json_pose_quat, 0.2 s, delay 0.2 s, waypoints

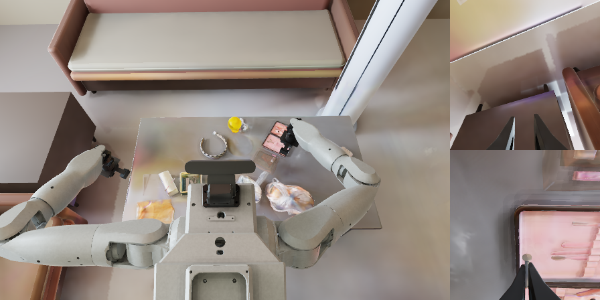R 630 -358 45, 4 -3 -100, 50 87 -1, 3. L 422 558 152, 7 15 -99, -92 38 0, 18. Camera -168 -16 1382, 50 1 -86, 0 -100 -1
{"right": {"position": [0.630, -0.358, 0.045], "rotation": [0.024, 0.259, 0.966, -0.009], "gripper": 0.003}, "left": {"position": [0.422, 0.558, 0.152], "rotation": [0.070, -0.553, 0.829, 0.044], "gripper": 0.018}}

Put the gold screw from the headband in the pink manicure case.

{"right": {"position": [0.631, -0.349, 0.034], "rotation": [0.027, 0.250, 0.968, -0.003], "gripper": 0.000}, "left": {"position": [0.422, 0.558, 0.151], "rotation": [0.071, -0.552, 0.830, 0.044]}}
